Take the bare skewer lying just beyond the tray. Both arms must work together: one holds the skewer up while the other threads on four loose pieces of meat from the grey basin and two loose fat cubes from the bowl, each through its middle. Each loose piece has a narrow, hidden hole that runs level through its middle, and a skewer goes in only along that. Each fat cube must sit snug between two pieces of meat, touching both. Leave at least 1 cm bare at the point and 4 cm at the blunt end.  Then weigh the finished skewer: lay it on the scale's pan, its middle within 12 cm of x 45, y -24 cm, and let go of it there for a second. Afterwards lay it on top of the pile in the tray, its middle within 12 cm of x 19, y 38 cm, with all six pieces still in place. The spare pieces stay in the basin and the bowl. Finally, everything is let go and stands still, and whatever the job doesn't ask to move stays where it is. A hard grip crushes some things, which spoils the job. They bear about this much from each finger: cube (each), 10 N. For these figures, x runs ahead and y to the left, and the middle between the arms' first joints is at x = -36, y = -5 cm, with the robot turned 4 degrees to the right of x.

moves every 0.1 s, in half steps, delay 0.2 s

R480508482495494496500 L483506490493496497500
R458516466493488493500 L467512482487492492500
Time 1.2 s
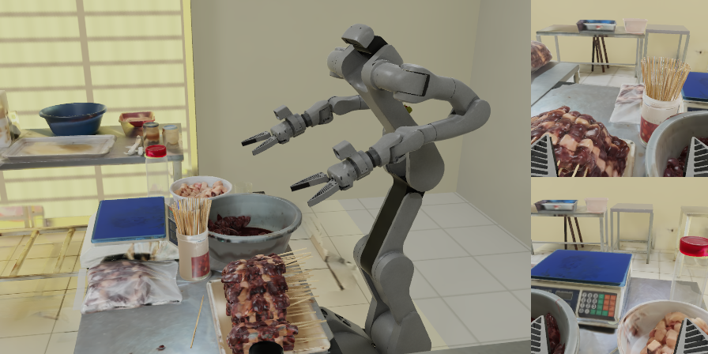C520 R482655761413535467465501594119e639607799 L526656640413536468465500594120e679605695

R446516455490484493500 L456514477483492490500
R442516450489484491500 L452508475481492491500
R441516452489484491500 L451508473483490493500
R459506468493490497500 L468506483489494495500
R463502465495488496495 L463506480494494495500
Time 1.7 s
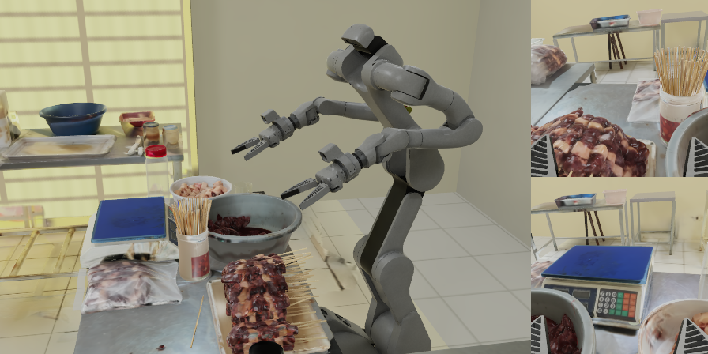C520 R472660753420539455455511589119e625628800 L518660636418538457459515590120e671620691

R457510450493482490495 L453514472491490491500
R446508445492480489500 L443510465489490491500
R464500467496488495500 L462502478492494496500
R470494465500486493488 L459500473499494498482
R470498448499478488488 L449508463502492496482
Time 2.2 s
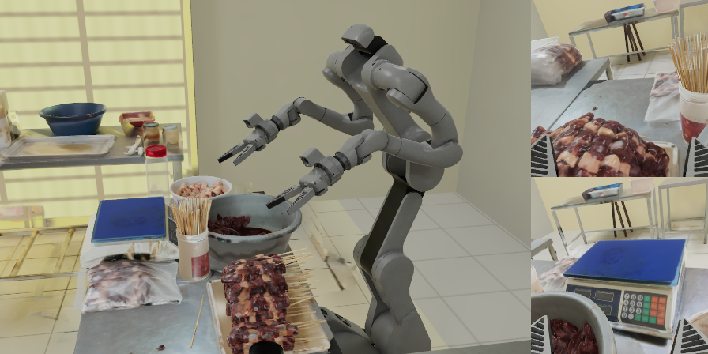C520 R462663742429541443445520581114e600646801 L508663630424540448454524586120e654639686

R464492447500478490495e365530518 L443504462502492496494
R468486449502478489485e362518518 L440500462508492497486
R469486451505476489485 L436500460510492497485
R470484455506478491494 L441496459509492499494
R478482449505478489484 L442496460513492501482e387522490
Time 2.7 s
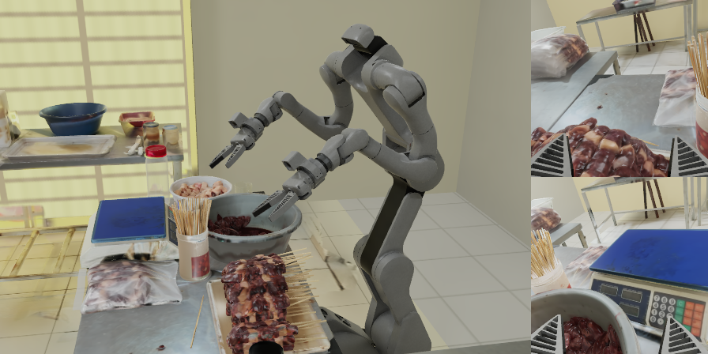C520 R456663730446548431434527570088e572652804 L497665621430545445450524583088e632650682

R481478447505476489484 L438498458517492500481e380516488
R476484463509480491494 L442496463516492501493
R474484464510480493484 L440492462516492501483
R478482462509480491483 L442496460517492500481
R474478467507482493493 L444494464516494501492
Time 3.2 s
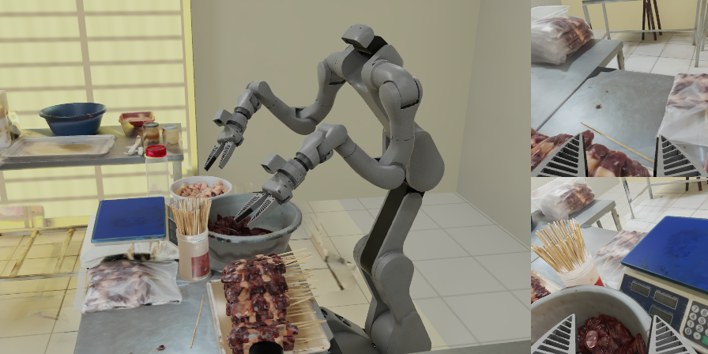C520 R453660716467556424424532556062e541646809 L483666611434552446444514582059e605655678

R476482483505490496500 L456496490512498503500
R484482484503492498484 L466496490508498501482
R494490477502488496484e453454517 L473500483509496499481
R490488480502490496494e454450521 L471498487510498500493
R480484490502494499500 L473498493508498501500
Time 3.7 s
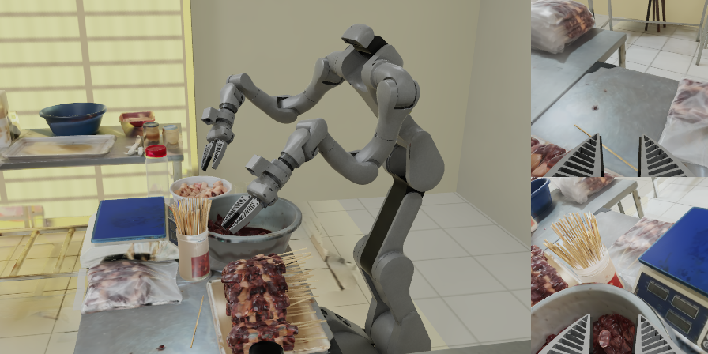C520 R451657709480560423420534548039e524636811 L474666604436557448441507580034e586652680

R484484492502496499500 L480498492
R489488491502496499500 L486500491504498499500
R496494491502496499500e477466516 L490502490
R495496494502496499500e480462524 L488500497503500500500
R483490500501498502500 L489500495503498500500
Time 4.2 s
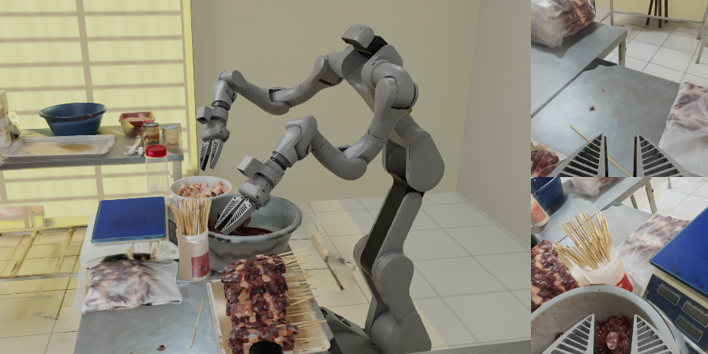C520 R450656703488562423417537542032e515627813 L469666600438560450439502579025e576649681

R489488495500496500500 L488500494
R493494493e483472510 L488500497503500500500
R493496497e489476513 L493498497
R488492504
R494496502
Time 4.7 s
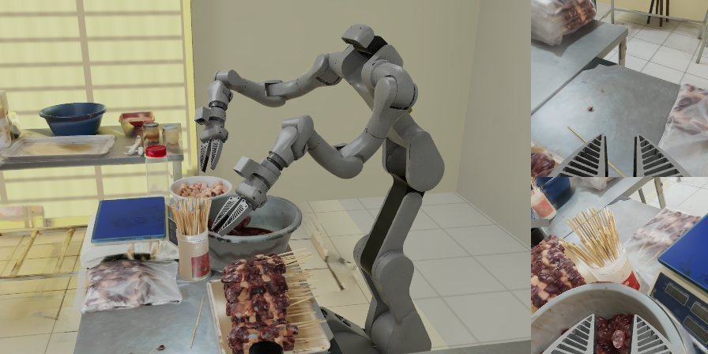C520 R450655702492563423416538540032e511621816 L467666599438561451438501579025e573648680

R497496500
hold
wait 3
L486524501505500494514
L471546501511500487514
L455550505512500486529
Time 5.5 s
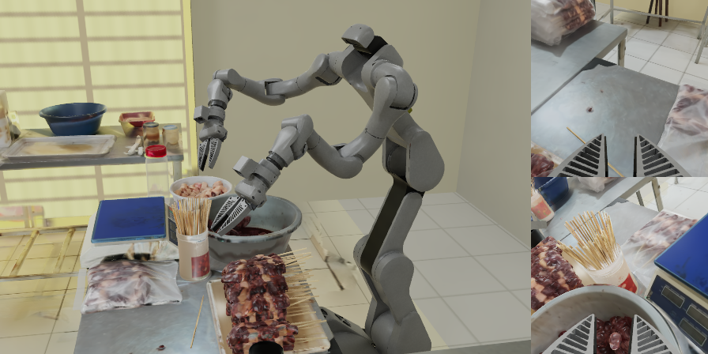C520 R449655702491563423416537540032e511620817 L466667599439562451438501579028e571647680

L449550505514500485523
L451548503512502486512
L451544503512502486524
L450548502512502486523
L448544500511502487512
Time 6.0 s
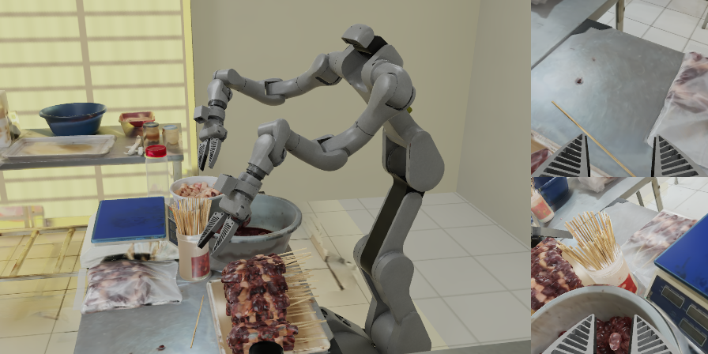C520 R449655702491563423416537540032e511620817 L459681599448575458438500578060e559640677

L455546503511502487516
L460548506511502485514
L465540506509502489508
L471534508509502491505
L484540509507500490500
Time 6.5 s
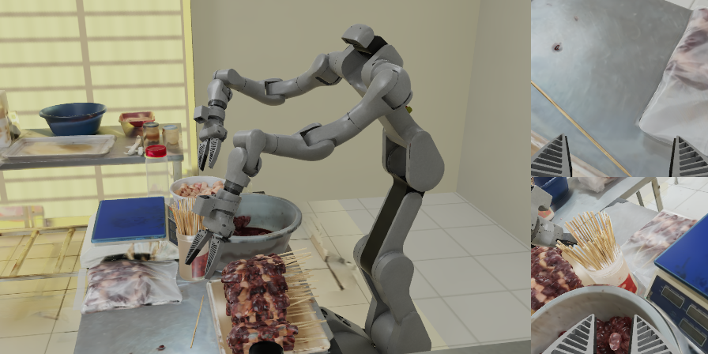C520 R449655702491563423416537540032e511620817 L450699601461587469438500578095e546628668

L487536509506500491500
L486514505
L491510501503502498500
L498520504
L496518501502500496500
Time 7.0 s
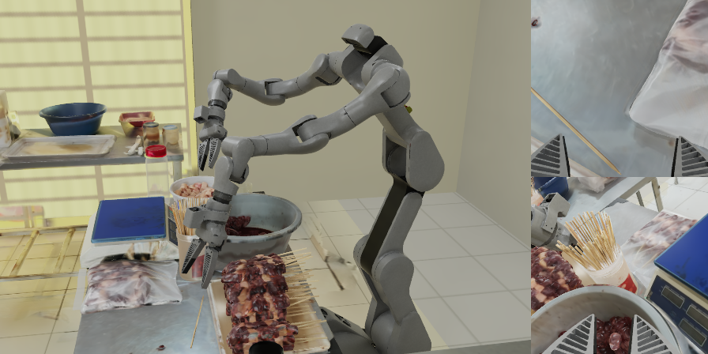C520 R449655702491563423416537540032e511620817 L448708603468591474438500578098e542621663

L497516502e498488477
L493506500502500499500
L502512496
L499508498502500499500
L497506500
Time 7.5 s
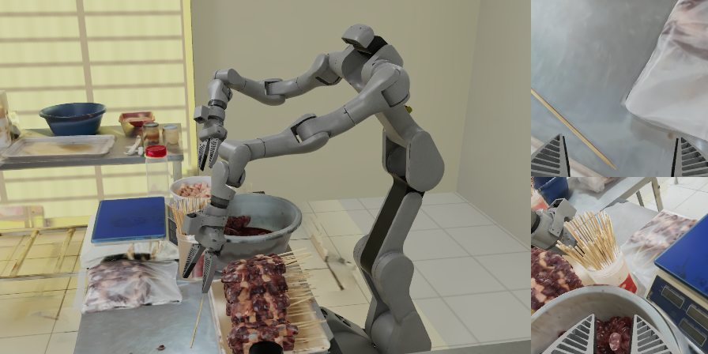C520 R449655702491563423416537540032e511620817 L448713605472593477438500579098e541619658

L496508498502500499500
L497508500e498490484
L494498495
L496498495
L496498495
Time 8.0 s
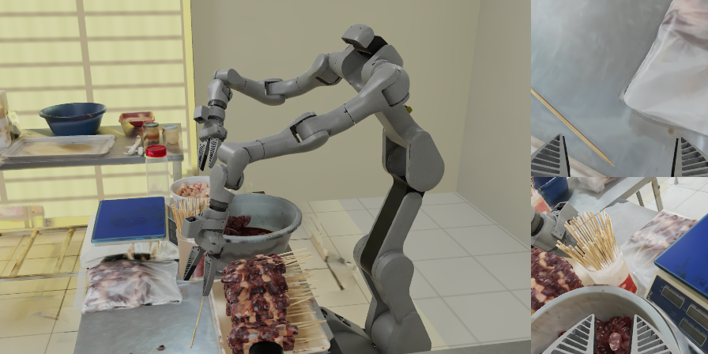C520 R449655702491563423416537540032e511620817 L449715606473594479439500579098e541617655

L495498496
L495498496
hold
hold
hold
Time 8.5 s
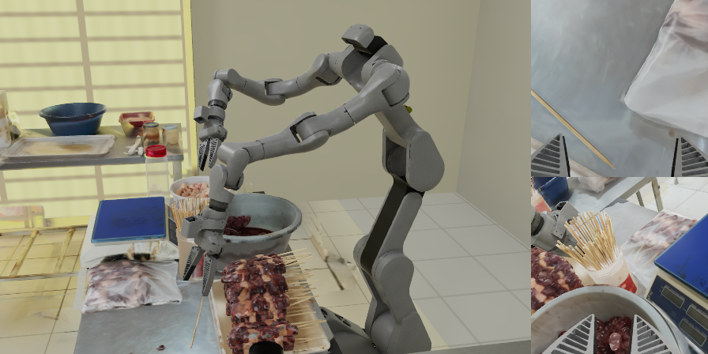C520 R449655702491563423416537540032e511620817 L448715606473594479439500579098e541617655

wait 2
L500504500500498500491
L499508498500498500491
L499510498
L498506497
L499508498
L498508497498498501500
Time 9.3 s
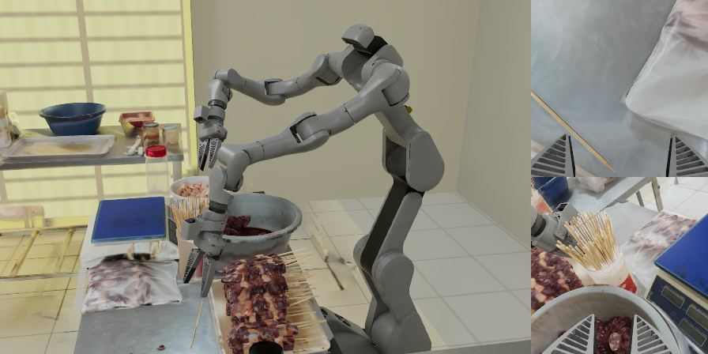C520 R449655702491563423416537540032e511620817 L448716605473594478438500578088e541616654

L499512496
L500510500
L503510500
L500510500
L500512500
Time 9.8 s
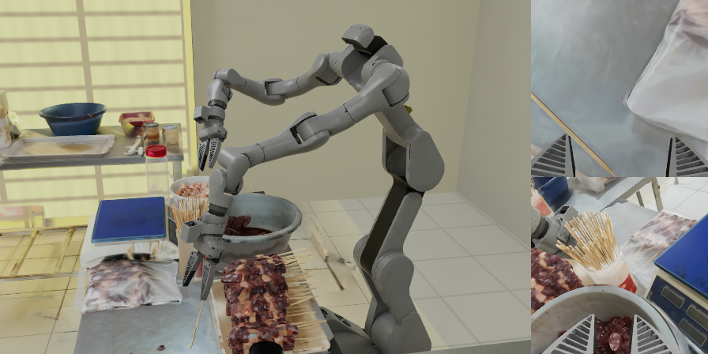C520 R449655702491563423416537540032e511620817 L448719605473594478437500578088e541616653

L500508500
L500504500
L500504500
L500504500
L500504500
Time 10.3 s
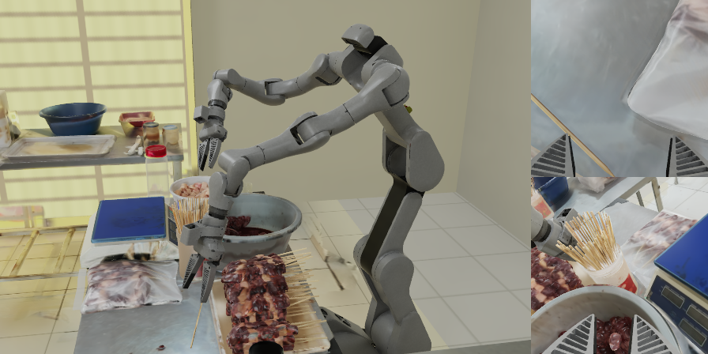C520 R449655702491563423416537540032e511620817 L448721605473594478437500578088e541616652

L500506500
L500506500
L502504499
L500504500
L500504500e505500486
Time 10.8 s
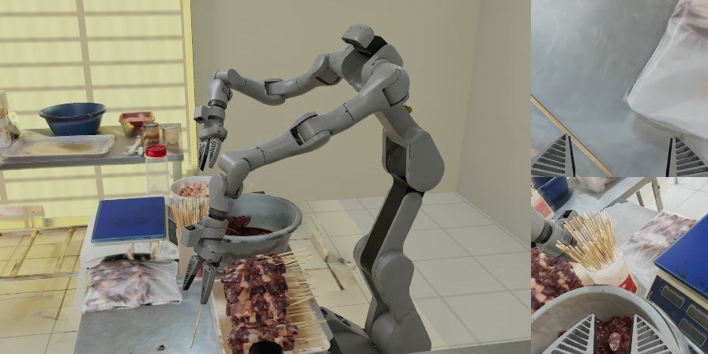C520 R449655702491563423416537540032e511620817 L448722605473594478437500578088e542616650

L500504500
L514512495
L508512501
L504508502
L500500500
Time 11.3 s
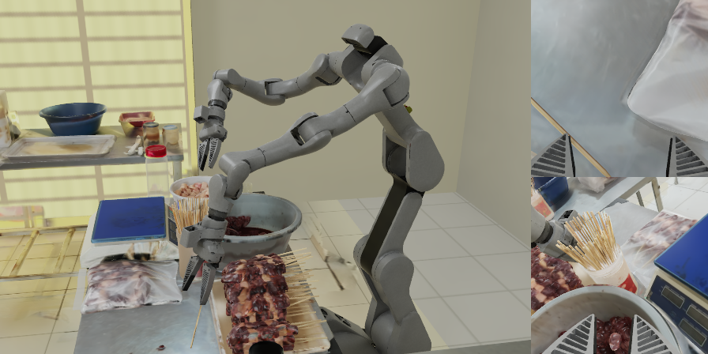C520 R449655702491563423416537540032e511620817 L447723604472593477437500578088e542615648

hold
hold
hold
hold
L500500500498500501480
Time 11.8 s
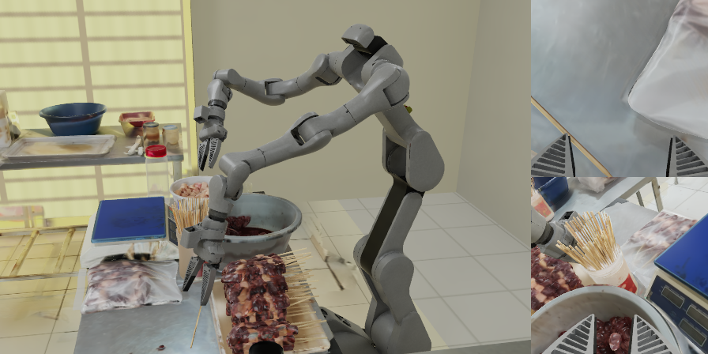C520 R449655702491563423416537540032e511620817 L447723604473594478437500578089e542615648

L499500498498500501480
L504504502500500500473
L501502502500500500483
L502502503500500500493
L502502506
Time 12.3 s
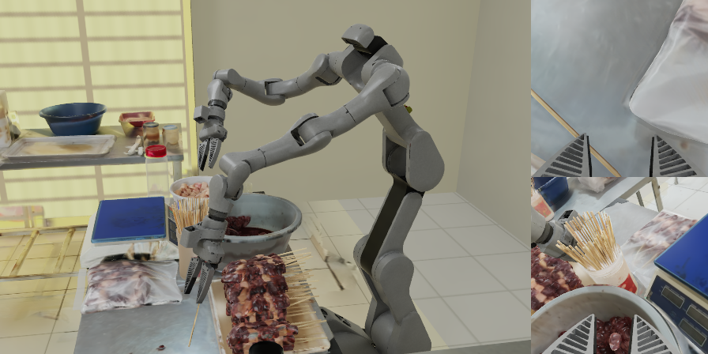C520 R449655702491563423416537540032e511620817 L447722604472593477437500577052e543616649

L502504503
L502504503
L502502503
L502502503500500500482
L502502503500500500481
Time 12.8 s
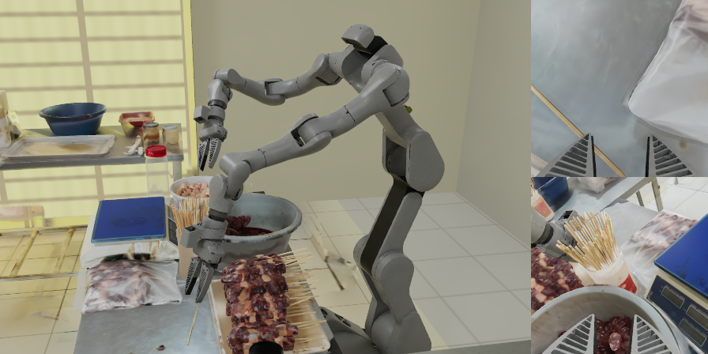C520 R449655702491563423416537540032e511620817 L447722604472593476437500577048e543617650

L502502503502500499493
hold
hold
hold
hold
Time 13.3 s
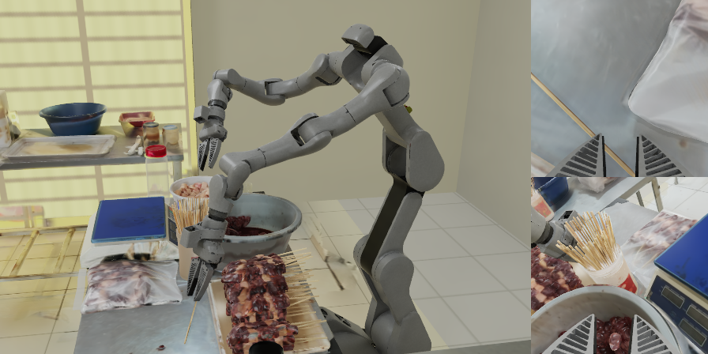C520 R449655702491563423416537540032e511620817 L447722604472593477437500578029e542616649

L501502502500500500488
L501502502500500500488
L501502502500500500494
hold
hold
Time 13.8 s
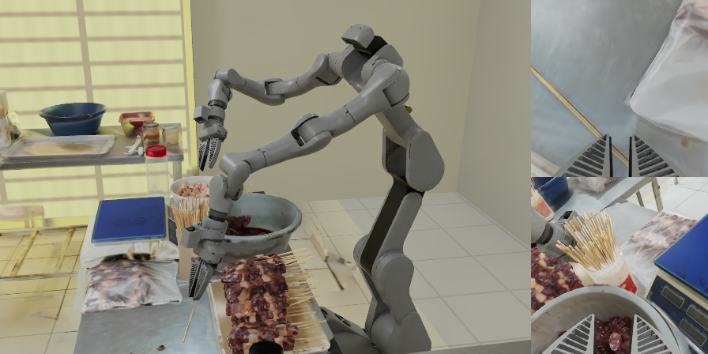C520 R449655702491563423416537540032e511620817 L447723604472593477437501577016e542616649

hold
L498502504500500500494
L498502504500500500494
L500500500
L500500500
hold
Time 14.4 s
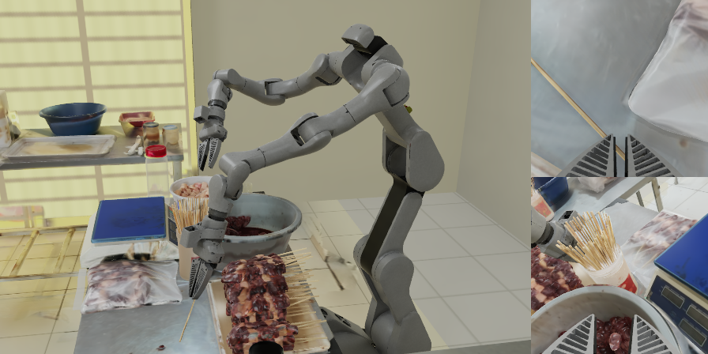C520 R449655702491563423416537540032e511620817 L447722604472593476437501578009e542616649

hold
hold
L492498496500510503500
L487498492498520504500
L494500482495522504500
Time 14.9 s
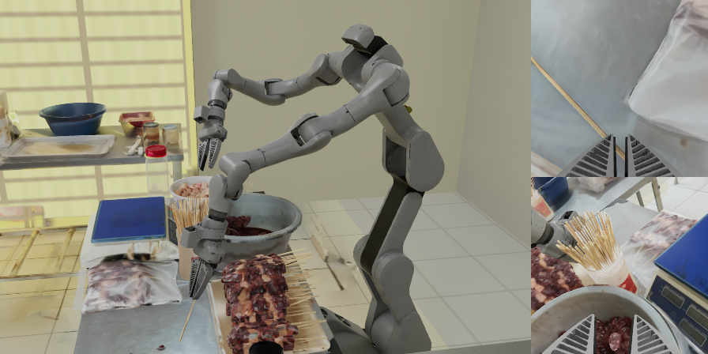C520 R449655702491563423416537540032e511620817 L446722605471593477438500579009e543616649

L496500481495520504500
L498502480497520502500
L498502480497522502500
L498502477495522504500
L499502478496520505500
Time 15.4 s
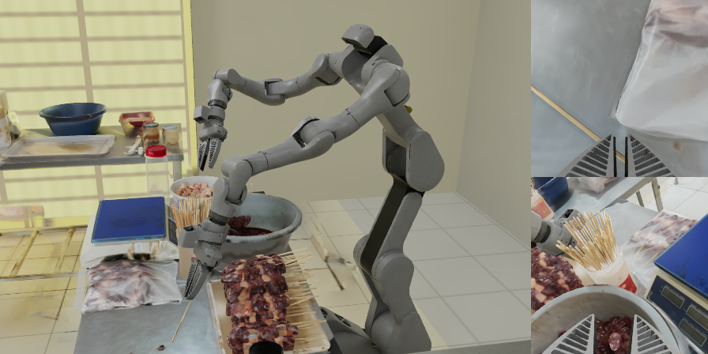C520 R449655702491563423416537540032e511620817 L443722603464592482455499589009e545616645

L500502476496520505500
L501502474495522504500
L503502473495522504500
L504502475496522505500
L504502475496522505500
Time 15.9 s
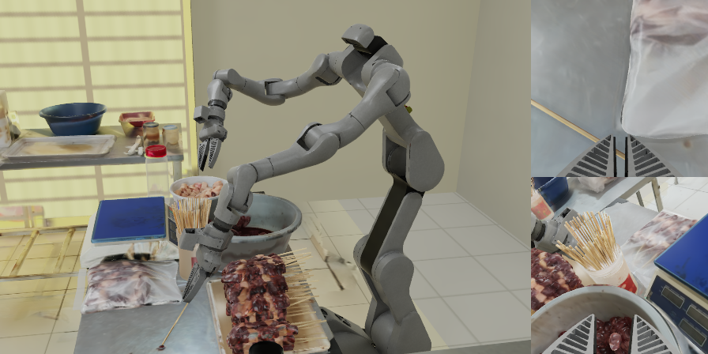C520 R449655702491563423416537540032e511620817 L442722599457590489474499596009e548617640

L506502474496522505500e521496470
L506500481498514504505
L506500488498504501505
L502496496497500500511
L499492498499500498509
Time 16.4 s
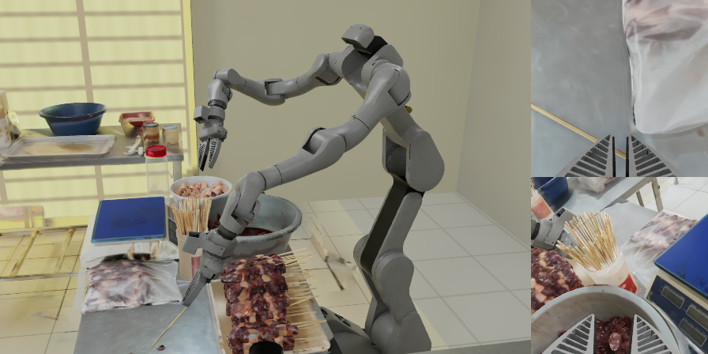C520 R449655702491563423416537540032e511620817 L443722595452588495489500599012e552617635

L498490497498486501505
L494486492497470502500e504540536
L496496501500464503500
L495496504500464503500
L494496505500464503500
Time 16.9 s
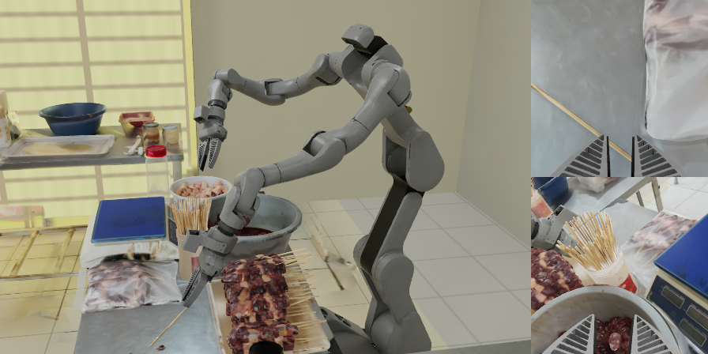C520 R449655702491563423416537540032e511620817 L443720593453587487475501597021e552621640

L491496509500464503500
L490494507498466504500
L487490509498466504500
L487492507498464504500
L484490509499466506500
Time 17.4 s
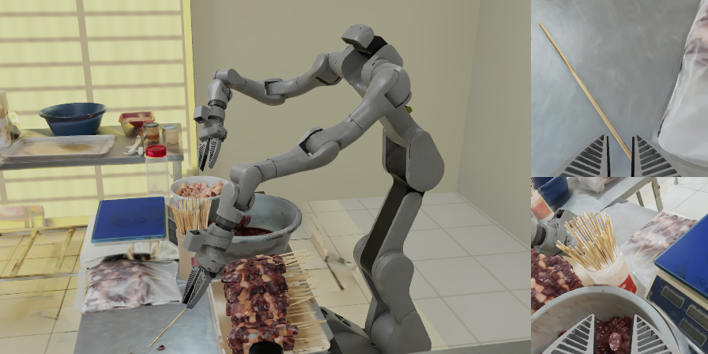C520 R449655702491563423416537540032e511620817 L444721592458587472446501584021e549625650

L484492509499466506500
L485492503498464504500
L484488502498480504500e490486493
L500500500500500500500
L500500500500500500500
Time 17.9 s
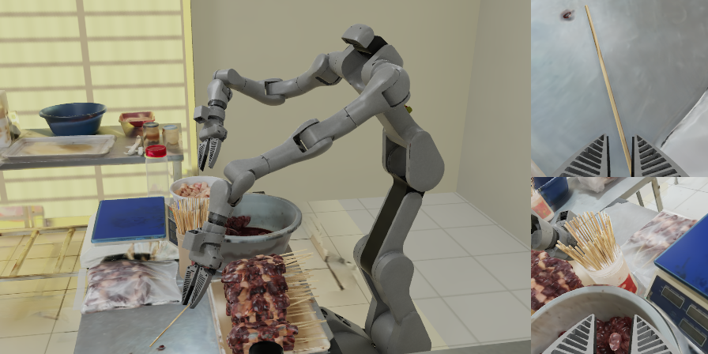C520 R449655702491563423416537540032e511620817 L445722593469586459422501562021e544623657

L494494499
L495498496
L495496494
L496496495
L496496495
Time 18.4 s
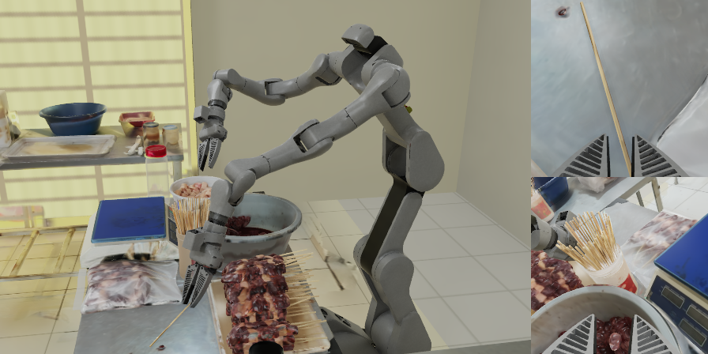C520 R449655702491563423416537540032e511620817 L445722594468586461422500563021e545623658

L497490490497496502508
L501486484497490502508
L502488482495488504500
L494488482495488504500
L497492485497490502500
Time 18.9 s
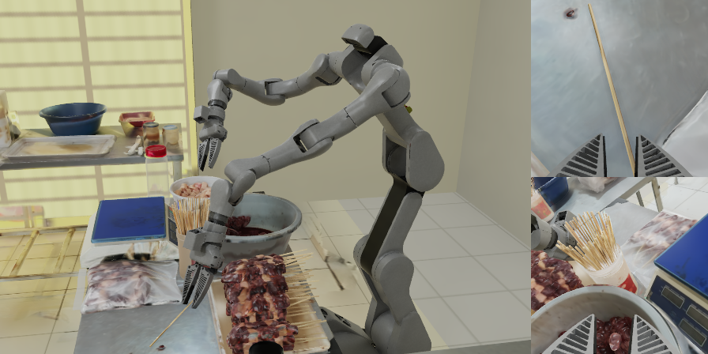C520 R449655702491563423416537540032e511620817 L446722592470586458420501560028e545624658

L495492486496492505500
L497494482496490505500
L501498487497492502500e504498482
L497496492e505498479
L507506490
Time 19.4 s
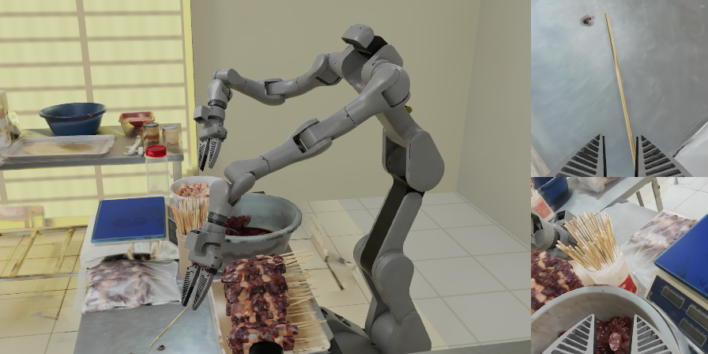C520 R449655702491563423416537540032e511620817 L445721590471584454415500553028e544623658

L504504492
L498498494
L498494494
L496494495
L498496497
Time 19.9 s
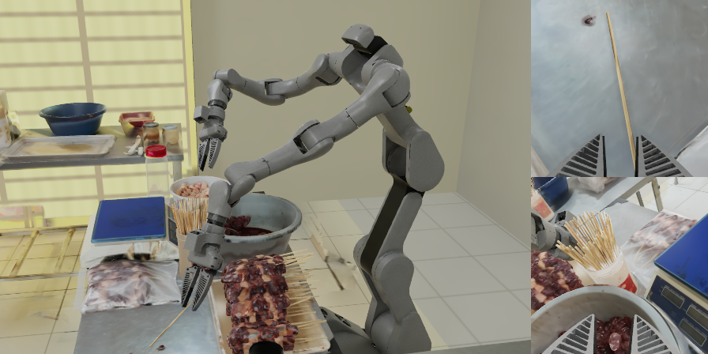C520 R449655702491563423416537540032e511620817 L446722589472584454415500552028e545623655

L499496498
L498496497
hold
hold
L499504498
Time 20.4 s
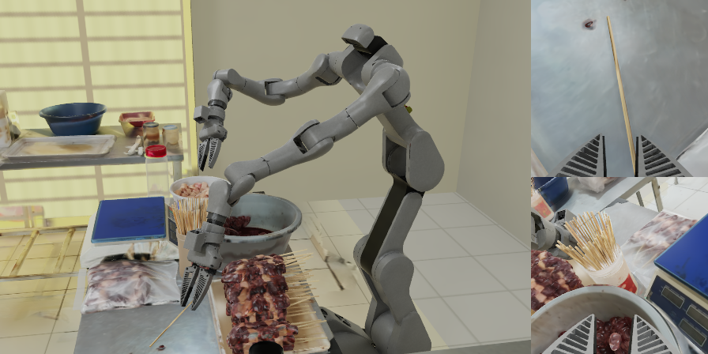C520 R449655702491563423416537540032e511620817 L445721589471584453415500552028e545623655

L499508498
L500506500
hold
hold
hold
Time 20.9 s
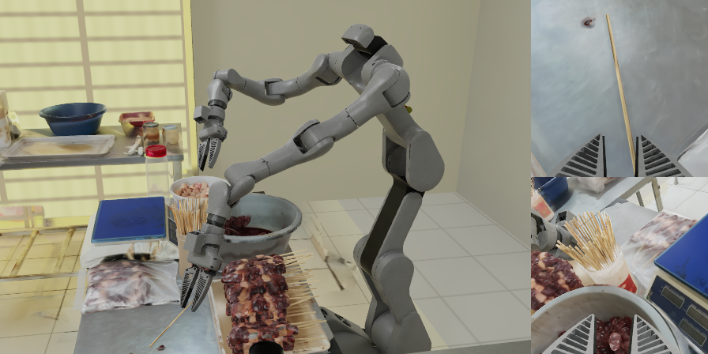C520 R449655702491563423416537540032e511620817 L445722589471583453415500552028e545622654

hold
L502504499
L502504499
hold
L501504502
L501504502
L501504502
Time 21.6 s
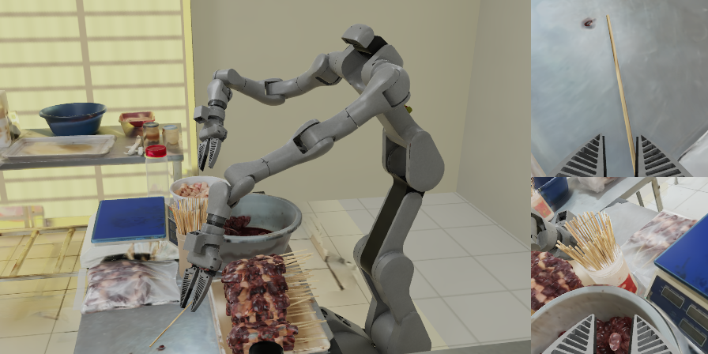C520 R449655702491563423416537540032e511620817 L445722588471583453415500552028e545622654

L502504503
L504504502
L502504503
L502504503
L502504503
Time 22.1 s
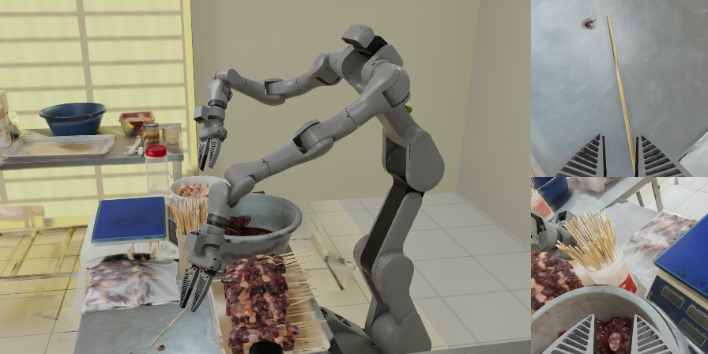C520 R449655702491563423416537540032e511620817 L445722588471583453415500552028e545622654

L502504503502500499472
L502504503502500499472
L500500500500500500500
L500500500500500500509
L500500500500500500509
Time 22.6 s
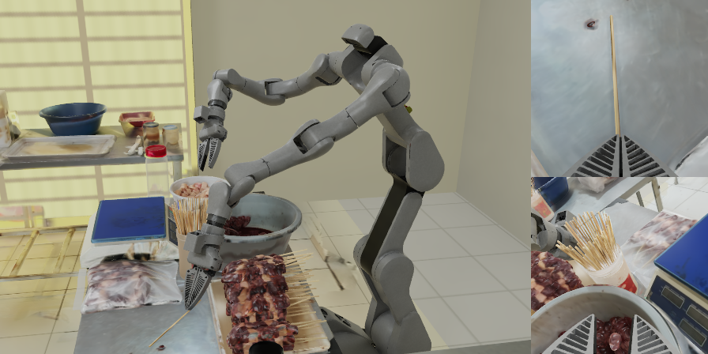C520 R449655702491563423416537540032e511620817 L445722588472583452414500552000e545622654

L500500500500500500509
hold
L500500500500500500493
L500500500500500500493
hold
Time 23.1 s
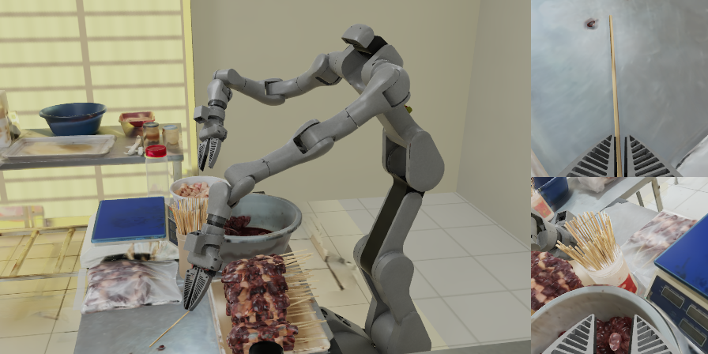C520 R449655702491563423416537540032e511620817 L445722588472583452414501552004e545622654

hold
hold
hold
L500502500
hold
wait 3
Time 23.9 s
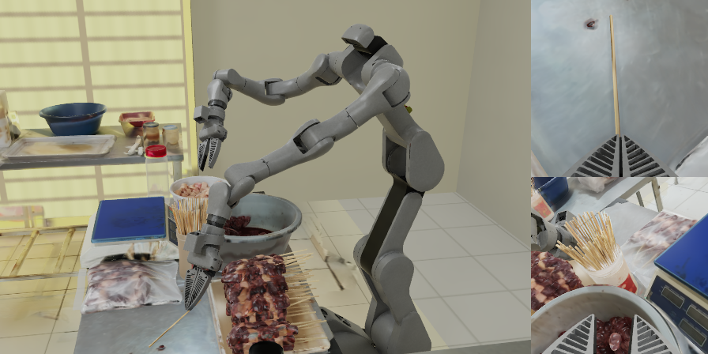C520 R449655702491563423416537540032e511620817 L445722588472583452414501552000e545622653

hold
hold
L500502500
hold
hold
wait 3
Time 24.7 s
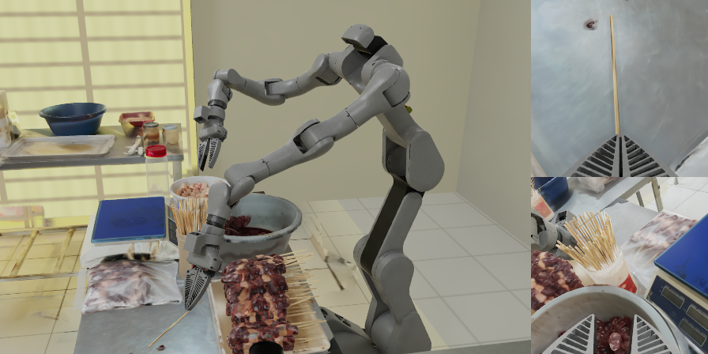C520 R449655702491563423416537540032e511620816 L445722588472583452414500552000e545623654

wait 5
R504496485503500498500 L504474502501502504500
R511492470 L507448503504504509500
R518488457502498496500e478490476 L514434509505504511500
R518490457502498496500e476482480 L521434512504504512500
R504480460502500499500 L518434512504506512500e536540526
R503484473 L516464508503504508500e529528499
R512492472502500496500 L530474508504504509500
